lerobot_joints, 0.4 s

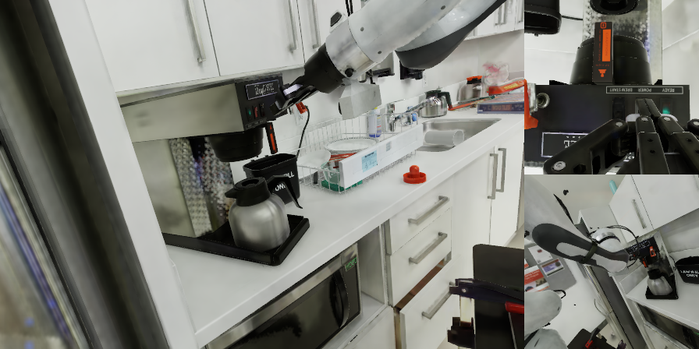R joints -132 42 104 -142 -158 167 113, 530 -180 369, 90 -11 -42, 12 99 0, 0. Camera 222 349 418, 56 -78 -29, -83 -53 -18
{"j1.pos": -132.0, "j2.pos": 42.2, "j3.pos": 104.0, "j4.pos": -142.3, "j5.pos": -157.9, "j6.pos": 167.4, "j7.pos": 112.9, "grip.pos": 0}

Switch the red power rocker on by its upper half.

{"j1.pos": -127.0, "j2.pos": 44.1, "j3.pos": 100.3, "j4.pos": -140.0, "j5.pos": -152.1, "j6.pos": 166.0, "j7.pos": 105.2, "grip.pos": 1}
